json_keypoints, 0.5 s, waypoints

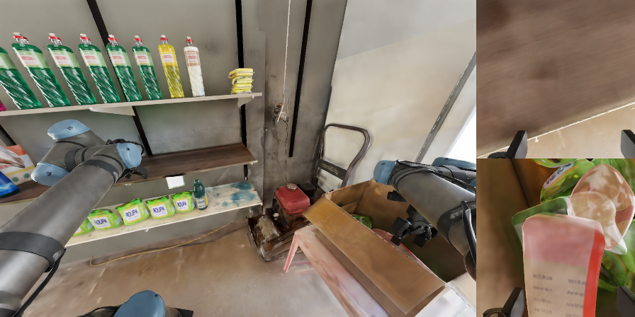R 268 -558 232, -18 17 -97, 14 -97 -19, 87. L 374 543 431, 50 3 -87, 4 -100 -1, 87. Camera -101 -26 761, 89 14 -43, 12 -99 -7
{"right": {"points": [288.7, -577.7, 348.7, 260.0, -505.8, 242.5, 275.3, -609.8, 221.9]}, "left": {"points": [314.2, 539.9, 534.6, 375.7, 489.7, 429.9, 371.9, 596.8, 431.2]}}

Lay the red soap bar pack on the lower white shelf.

{"right": {"points": [279.0, -582.2, 351.0, 248.6, -499.9, 253.3, 263.4, -601.0, 222.0]}}
